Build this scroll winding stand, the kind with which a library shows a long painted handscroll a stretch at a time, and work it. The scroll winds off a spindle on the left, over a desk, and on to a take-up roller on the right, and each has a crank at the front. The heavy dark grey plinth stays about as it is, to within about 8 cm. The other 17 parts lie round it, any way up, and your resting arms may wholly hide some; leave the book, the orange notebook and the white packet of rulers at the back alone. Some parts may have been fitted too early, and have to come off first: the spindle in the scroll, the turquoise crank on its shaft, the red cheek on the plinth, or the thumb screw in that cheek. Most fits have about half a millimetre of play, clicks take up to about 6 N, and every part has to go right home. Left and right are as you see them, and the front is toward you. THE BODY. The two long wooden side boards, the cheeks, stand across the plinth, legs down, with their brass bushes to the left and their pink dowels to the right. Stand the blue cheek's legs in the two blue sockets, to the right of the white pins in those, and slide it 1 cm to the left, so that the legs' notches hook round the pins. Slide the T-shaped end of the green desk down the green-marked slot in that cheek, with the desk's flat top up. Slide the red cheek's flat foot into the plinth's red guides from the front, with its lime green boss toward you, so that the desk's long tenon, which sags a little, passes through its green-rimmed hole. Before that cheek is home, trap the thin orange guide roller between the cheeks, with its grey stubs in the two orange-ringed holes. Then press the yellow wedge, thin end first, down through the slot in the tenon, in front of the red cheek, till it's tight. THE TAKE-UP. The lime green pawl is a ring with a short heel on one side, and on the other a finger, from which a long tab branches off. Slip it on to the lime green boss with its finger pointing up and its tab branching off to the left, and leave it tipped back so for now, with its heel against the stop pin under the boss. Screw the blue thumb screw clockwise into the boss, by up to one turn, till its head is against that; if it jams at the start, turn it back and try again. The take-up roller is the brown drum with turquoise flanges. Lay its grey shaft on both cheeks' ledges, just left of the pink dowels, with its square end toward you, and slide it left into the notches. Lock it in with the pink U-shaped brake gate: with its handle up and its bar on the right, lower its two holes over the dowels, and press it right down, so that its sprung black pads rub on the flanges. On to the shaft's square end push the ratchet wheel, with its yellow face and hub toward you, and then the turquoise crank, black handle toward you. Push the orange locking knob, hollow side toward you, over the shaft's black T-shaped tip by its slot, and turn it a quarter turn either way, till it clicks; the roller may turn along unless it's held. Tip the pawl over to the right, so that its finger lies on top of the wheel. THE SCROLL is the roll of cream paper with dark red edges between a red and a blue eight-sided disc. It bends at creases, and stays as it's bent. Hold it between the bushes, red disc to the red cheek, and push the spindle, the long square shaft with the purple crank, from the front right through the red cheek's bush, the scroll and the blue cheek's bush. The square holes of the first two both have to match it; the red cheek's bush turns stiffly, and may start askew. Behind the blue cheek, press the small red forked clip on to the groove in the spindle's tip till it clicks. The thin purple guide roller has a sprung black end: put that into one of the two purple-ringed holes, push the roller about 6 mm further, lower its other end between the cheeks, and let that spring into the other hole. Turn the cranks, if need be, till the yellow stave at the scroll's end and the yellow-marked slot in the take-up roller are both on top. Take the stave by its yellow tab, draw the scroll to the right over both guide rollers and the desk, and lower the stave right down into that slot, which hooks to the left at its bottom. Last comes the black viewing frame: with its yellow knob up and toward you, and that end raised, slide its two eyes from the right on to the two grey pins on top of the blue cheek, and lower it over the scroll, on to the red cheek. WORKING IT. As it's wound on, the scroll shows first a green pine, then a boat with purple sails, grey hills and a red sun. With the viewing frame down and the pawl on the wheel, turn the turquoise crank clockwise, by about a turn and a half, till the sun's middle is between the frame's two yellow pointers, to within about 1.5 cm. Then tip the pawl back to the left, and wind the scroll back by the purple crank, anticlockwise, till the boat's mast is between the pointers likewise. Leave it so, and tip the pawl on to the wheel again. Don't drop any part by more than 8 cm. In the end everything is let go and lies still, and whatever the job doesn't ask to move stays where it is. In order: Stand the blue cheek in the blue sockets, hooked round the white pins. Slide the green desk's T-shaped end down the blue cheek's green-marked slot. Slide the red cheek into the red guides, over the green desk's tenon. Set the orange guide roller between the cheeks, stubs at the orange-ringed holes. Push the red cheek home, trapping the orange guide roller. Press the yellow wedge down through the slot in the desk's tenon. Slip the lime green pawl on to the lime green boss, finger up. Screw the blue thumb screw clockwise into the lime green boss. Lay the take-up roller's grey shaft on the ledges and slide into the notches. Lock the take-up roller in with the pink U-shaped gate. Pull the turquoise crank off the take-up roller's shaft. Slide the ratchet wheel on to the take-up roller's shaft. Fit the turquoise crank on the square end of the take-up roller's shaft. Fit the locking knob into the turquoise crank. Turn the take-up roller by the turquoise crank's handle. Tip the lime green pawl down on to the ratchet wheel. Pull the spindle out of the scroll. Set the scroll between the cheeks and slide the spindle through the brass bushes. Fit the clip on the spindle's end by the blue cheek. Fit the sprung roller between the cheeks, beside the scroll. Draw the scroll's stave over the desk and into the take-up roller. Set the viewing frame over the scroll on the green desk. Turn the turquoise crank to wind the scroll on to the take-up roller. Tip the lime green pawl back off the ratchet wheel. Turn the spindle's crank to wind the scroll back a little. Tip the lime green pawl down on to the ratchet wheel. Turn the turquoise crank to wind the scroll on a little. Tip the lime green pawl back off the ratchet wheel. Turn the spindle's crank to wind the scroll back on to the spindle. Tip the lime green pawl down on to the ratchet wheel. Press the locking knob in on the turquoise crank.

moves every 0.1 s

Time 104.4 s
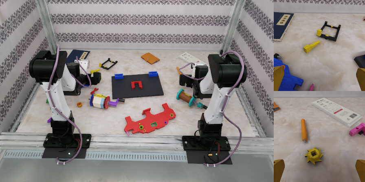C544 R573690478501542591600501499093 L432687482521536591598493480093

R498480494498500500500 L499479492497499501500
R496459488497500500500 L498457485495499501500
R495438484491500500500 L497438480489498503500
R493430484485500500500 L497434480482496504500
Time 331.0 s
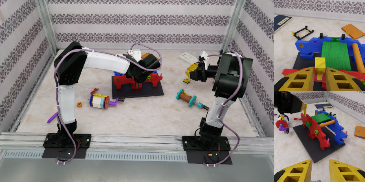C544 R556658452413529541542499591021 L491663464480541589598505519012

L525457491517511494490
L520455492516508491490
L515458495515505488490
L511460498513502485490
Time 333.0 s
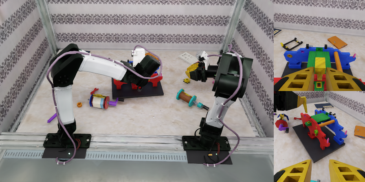C544 R556658452414529541543499590021 L498656463491527596599497510012

L501503500
L501503500
L501503500
L501503500
L501503500
L501503500
L501503500
L501502500
L501502500
L501502500
L501502500
L501502500
L501502500
L501502500
L502508502
L503513504500500499490
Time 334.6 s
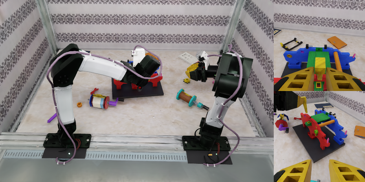C544 R556658452414529541543499590021 L498656463491527596599497510012

L504517506
L503514505
L502511505
L500509505
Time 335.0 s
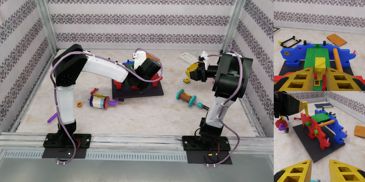C544 R556658452414529541543499590021 L499660463492527596600498509012

L499511506
L499511506
L498511504500500500490
L496509503
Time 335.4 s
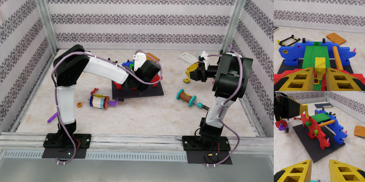C544 R556658452414529541543499590021 L499662463493527596600498508012

L496508503
L497505503
L498502504
L498502504
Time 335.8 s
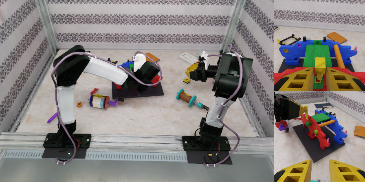C544 R556658452414529541543499590021 L499663463493527596600498508012

L498502504
L498502504
L498503504
L498503503
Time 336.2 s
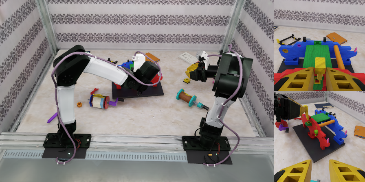C544 R556658452414529541543499590021 L498664463493527596600497508012

L499502502
hold
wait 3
L499499502500498502490
L498499503501497504490
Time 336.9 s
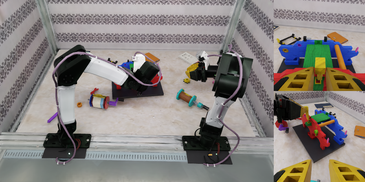C544 R556658452414529541543499590021 L498665464492527596600498509012

L498499503501497504490
L499495502501497503490
L498491502502497502490
L498490502502497501490
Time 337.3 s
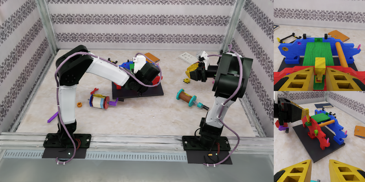C544 R556658452414529541543499590021 L498666464491528596600500509012

L498490501502497501490
L498491501502498501490
L498495500
L498498500
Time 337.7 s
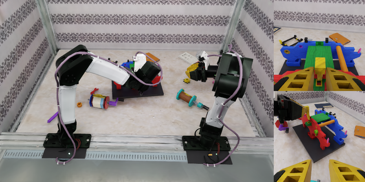C544 R556658452414529541543499590021 L498664465489526596599500511012

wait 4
L500502500
L500505500
L500507500
L500507500
L500507500
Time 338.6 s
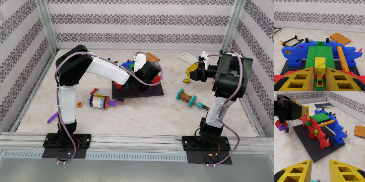C544 R556658452414529541543499590021 L498664465489526596599502511012

L500507500
L500507500
L500507499
L500506499
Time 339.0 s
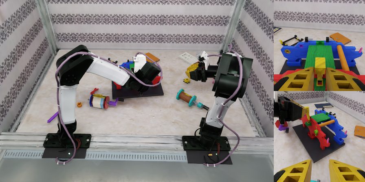C544 R556658452414529541543499590021 L498665465489526596599501511012

L500504500
hold
hold
hold
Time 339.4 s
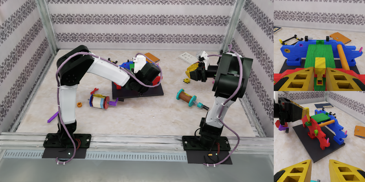C544 R556658452414529541543499590021 L498666465489525596599501511012

L500503500
L500505500498499501490
L500505500
L500505500
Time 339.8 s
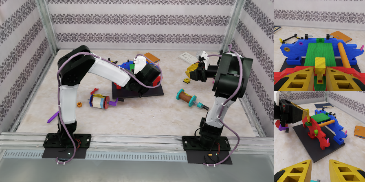C544 R556658452414529541543499590021 L498667465489526596599502511012

L500504499500500501490
L500506498501500501490
L500506498
L500508498499501504490
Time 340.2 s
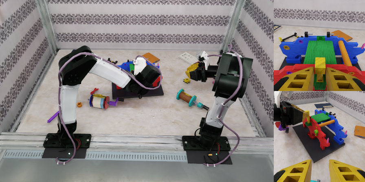C544 R556658452414529541543499590021 L498669465489526596599502511012

L501507499496501505490
L501505499496501505490
L500504499495501503490
L500503500494501501490
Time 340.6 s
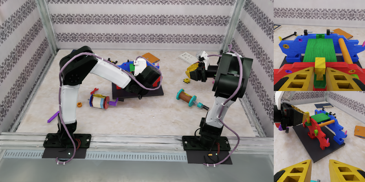C544 R556658452414529541543499590021 L498670464489527596599503511012

L499501499497500499490
L499501499499500498490
L499500498501500500490
L500500497502501502490
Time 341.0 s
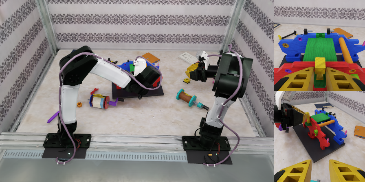C544 R556658452414529541543499590021 L498671464489527596599502511012

L500500498500500502490
L500499499498500502490
hold
L500499499498500503490
L500499499498500503490
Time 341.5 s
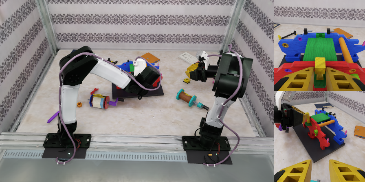C544 R556658452414529541543499590021 L498671464489527596599502511012

L500499499498500503490
hold
hold
hold
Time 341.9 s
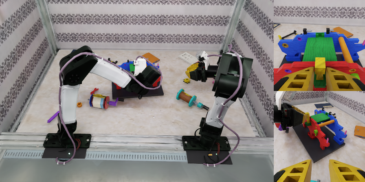C544 R556658452414529541543499590021 L498671464489528595599504511012

hold
hold
L499509499500501500490
L499518500
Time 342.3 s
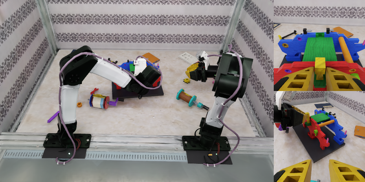C544 R556658452414529541543499590021 L498671464489529595599504511012

L498522500500502501490
L497527498498503503490
L497527497496503505490
L497528496494504506490
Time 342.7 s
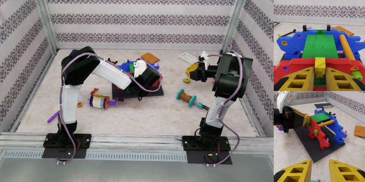C544 R556658452414529541543499590021 L498674465489528595599503511012

L497529496493504507490
L497531495492504508490
L497531495492505508490
L497532495491505506490
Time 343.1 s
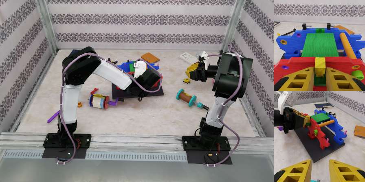C544 R556658452414529541543499590021 L498675465488528595599503511012

L496534494490504505490
L496535494490504505490
L496534494492505504490
L496533494493505504490
L496533494494505506490
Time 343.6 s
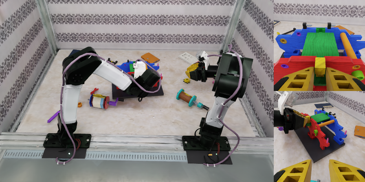C544 R556658452414529541543499590021 L498675465489528595599501511012

L497532495495505508490
L497532494493505508490
L497532494491505508490
L496533494491505508490
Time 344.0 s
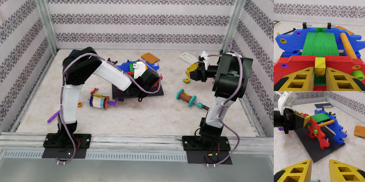C544 R556658452414529541543499590021 L498675465489527596599501511012

L497532494491505508490
L497532494491505508490
L497532494491505508490
L497532494491505508490
L497532494491505508490
L497532494491505508490
L497532494491505508490
L498521496494503505490
L499511498497502502490
L500501500500500499490
L501490502503499497490
L501491502503499497536
L501492502503499497536
L501492502502499497527
L501493502502499497500
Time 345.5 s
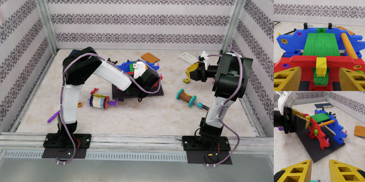C544 R556658452414529541543499590021 L497675465488527596599502512046

L502493502502499497500
L502493502502500497500
L502493501502500497500
L502495501502500497500
L502495501502500497500
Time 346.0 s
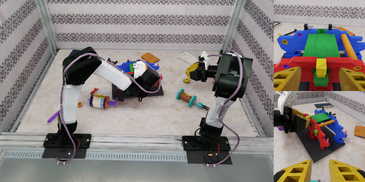C544 R556658452414529541543499590021 L497675465488526596599501513047

L498494493501498498500
L494494486500497499500
L491494481500496500500
L491494480499497501500
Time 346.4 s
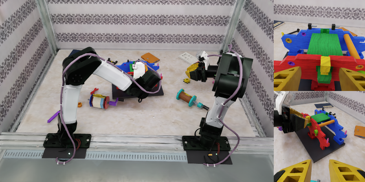C544 R556658452414529541543499590021 L496674463485526595599501516047

L492493484
L497493488
L500494490500501500500
L504495490
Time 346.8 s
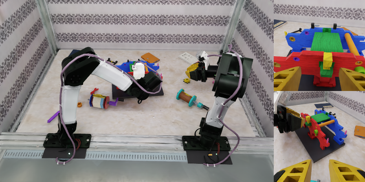C544 R556658452414529541543499590021 L496674460484526595599501516047

L506496489499503500500
L506496489499504500500
L507496490499504500500
L504496492499503500500
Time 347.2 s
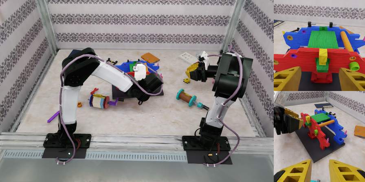C544 R556658452414529541543499590021 L498673459486526596599501514047

L503496494
L502496495
L502496495
L501496495
L502496495
L501496495
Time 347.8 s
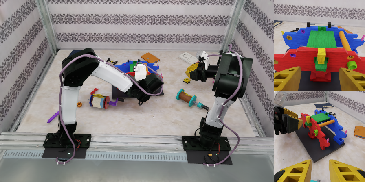C544 R556658452414529541543499590021 L498673458487526596599500513047

L500498497
hold
hold
L500502500
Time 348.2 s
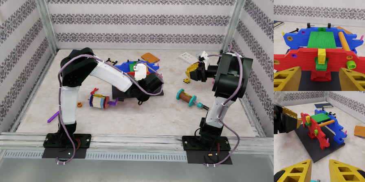C544 R556658452414529541543499590021 L498672457487526596599501513047

L501502500
hold
hold
hold
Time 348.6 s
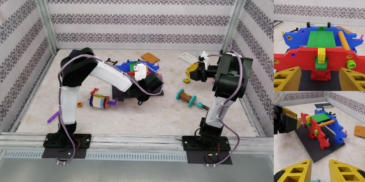C544 R556658452414529541543499590021 L498672457488527596599501512047

L500495502494500499460
L500490504488500497460
L499483506481500496472
L495482507477500495494
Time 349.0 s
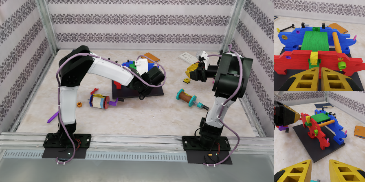C544 R556658452414529541543499590021 L501667458491537593599496511000

L489486508473499497500
L487491506471500499500
L488502506472500500500
L489511506474501501500
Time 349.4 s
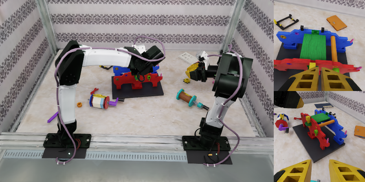C544 R556658452414529541543499590021 L500658462495557582599490513000

L490522505481501503500
L493527504487501505500
L496530503492501505500
L498528506495501505500
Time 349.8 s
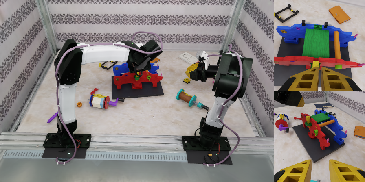C544 R556658452414529541543499590021 L499660463496566575599490513000

L497529508496500505500
L497530510497500505500
L498531510497500505500
L499528509498500505500
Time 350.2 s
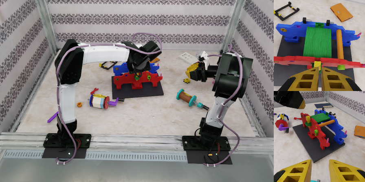C544 R556658452414529541543499590021 L498662464496567574599491514000

L500524508498501505500
L499522507498501505500
L499521506498501505500
L499521506498500504500
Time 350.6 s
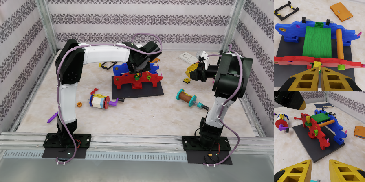C544 R556658452414529541543499590021 L498663464496567574599491514000

L499521506499500504500
L499519505499500504500
L499511503
L501502503
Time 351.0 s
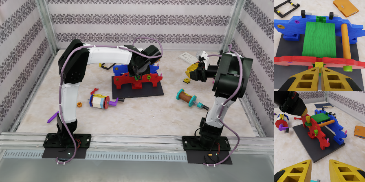C544 R556658452414529541543499590021 L498668465493568573599495514000

L500498502
L500498501
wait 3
L499502502
L498504505
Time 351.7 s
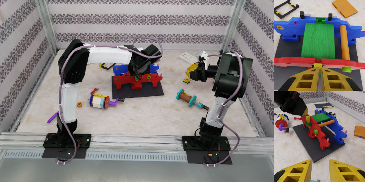C544 R556658452414529541543499590021 L498668466493568573599495514000

L498507507
L499509508
L500513504498501501500
L500515500496502502500
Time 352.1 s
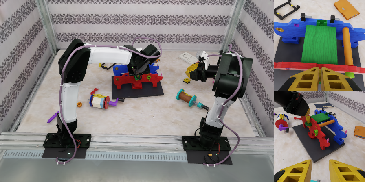C544 R556658452414529541543499590021 L497670468493568573599495514000

L499517496495502503500
L499518495495502503500
L499518494494502503500
L498522492493502504500
L497525490492502504500
L496528489491503505500
L495531487489503506500
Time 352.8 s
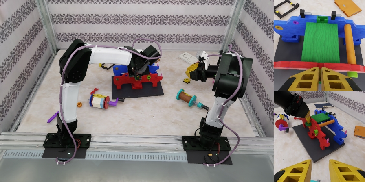C544 R556658452414529541543499590021 L497671468492568573599497514000

L493535485488503507500
L492537483487503507500
L491540482486503508500
L490544480484503509500
L489547479483503510500
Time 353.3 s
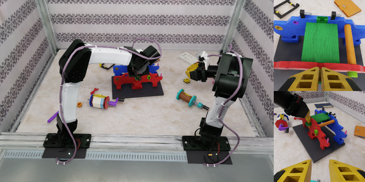C544 R556658452414529541543499590021 L497671468493568573599496513000

L488550477482504510500
L487553476481504511500
L487555474480504512500
L486558473479504512500
L485559472478504513500
L484562471477504513500
L484563470476504514500
L484563470476504514500
L484564469476505514500
L483565469476505514500
L483565469476504514500
L484563470476504514500
L484563470476504513500
L484563470476504513500
L484564469476504514500
L484563470476504514500
L484563470476504514500
L484564469476504514500
L483564469476504514500
L483564469476504514500
L484564469476504514500
L484563470476504514500
L487553474479504511500
L489543478482503510500
L491535482485503508500
L493525486489502506500
L496516490492501504500
L498506494495501502500
L501496498498500500500
L504487502501500498500
